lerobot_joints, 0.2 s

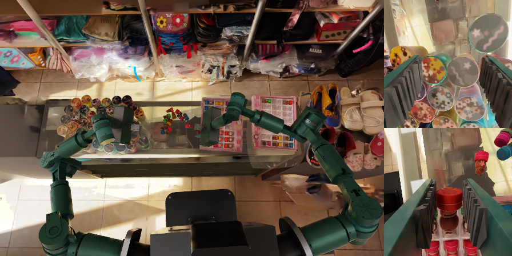R joints -31 82 33 -73 57 80 -13, 421 0 101, 8 39 -92, 98 -18 0, 23. L joints 28 57 -38 -103 -65 100 29, 447 290 137, 16 -20 -97, -97 15 -19, 49. Camera 78 45 1272, 30 -1 -95, -6 -100 -1
{"right_j1.pos": -31.0, "right_j2.pos": 81.7, "right_j3.pos": 32.9, "right_j4.pos": -73.1, "right_j5.pos": 57.0, "right_j6.pos": 79.9, "right_j7.pos": -12.9, "right_grip.pos": 28, "left_j1.pos": 28.2, "left_j2.pos": 56.8, "left_j3.pos": -38.5, "left_j4.pos": -102.7, "left_j5.pos": -65.0, "left_j6.pos": 100.5, "left_j7.pos": 28.9, "left_grip.pos": 62}

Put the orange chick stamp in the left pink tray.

{"right_j1.pos": -39.0, "right_j2.pos": 74.3, "right_j3.pos": 40.4, "right_j4.pos": -76.2, "right_j5.pos": 62.8, "right_j6.pos": 75.8, "right_j7.pos": -23.7, "right_grip.pos": 22, "left_j1.pos": 28.2, "left_j2.pos": 56.8, "left_j3.pos": -38.5, "left_j4.pos": -102.7, "left_j5.pos": -65.0, "left_j6.pos": 100.5, "left_j7.pos": 28.9, "left_grip.pos": 62}
